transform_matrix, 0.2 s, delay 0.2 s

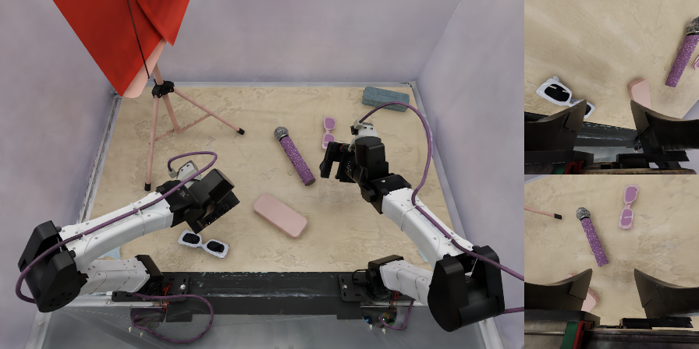R 312 -210 134, 76 18 -62, 4 -97 -24, 88. L 187 124 104, 49 -4 -87, 51 -80 32, 88. Camera -165 8 944, 49 0 -87, 0 -100 0
right matrix: 0.643 0.035 0.765 0.312 -0.159 -0.971 0.179 -0.210 0.749 -0.237 -0.619 0.134; gripper: 0.088
left matrix: 0.710 0.508 0.487 0.187 0.598 -0.801 -0.036 0.124 0.372 0.316 -0.873 0.104; gripper: 0.088

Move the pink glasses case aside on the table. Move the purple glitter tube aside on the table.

right matrix: 0.703 0.184 0.687 0.363 0.045 -0.976 0.215 -0.169 0.710 -0.120 -0.694 0.133
left matrix: 0.692 0.657 0.299 0.194 0.686 -0.728 0.012 0.053 0.225 0.197 -0.954 0.105
